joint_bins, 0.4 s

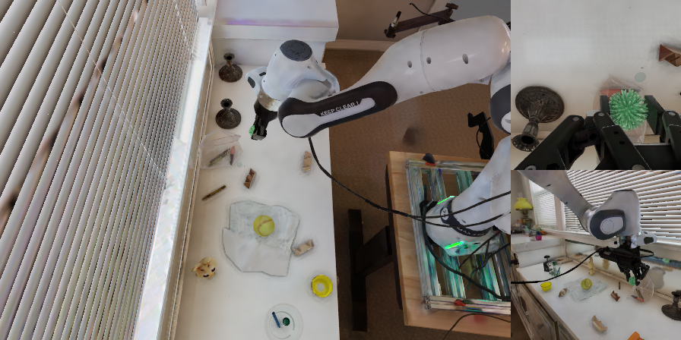R joints -16 16 -3 -116 9 148 -23, 629 -195 141, 26 0 -97, 1 100 0, 40. Camera 580 365 989, 4 -45 -89, -100 -9 0

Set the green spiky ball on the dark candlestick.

115 151 130 163 139 124 109 0
